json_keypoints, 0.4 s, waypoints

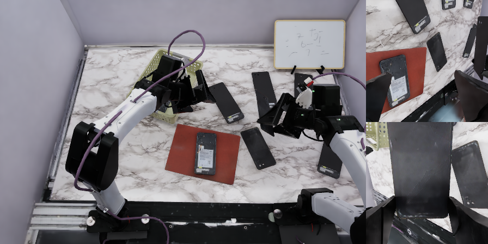R 254 -198 172, 55 52 -65, -10 -74 -67, 75. L 342 20 173, 37 -65 -66, -9 -73 67, 92. Camera -155 76 940, 49 0 -87, -3 -100 -2
{"right": {"points": [188.0, -260.1, 249.9, 259.0, -162.7, 203.6, 249.8, -233.0, 139.8]}, "left": {"points": [298.3, 98.3, 252.9, 337.1, -21.3, 211.2, 347.5, 61.0, 135.7]}}

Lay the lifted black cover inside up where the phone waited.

{"right": {"points": [171.9, -312.2, 187.6, 236.6, -249.6, 98.3, 226.5, -327.0, 74.2]}, "left": {"points": [216.6, 47.5, 190.0, 259.4, -44.2, 104.5, 270.7, 62.1, 69.9]}}
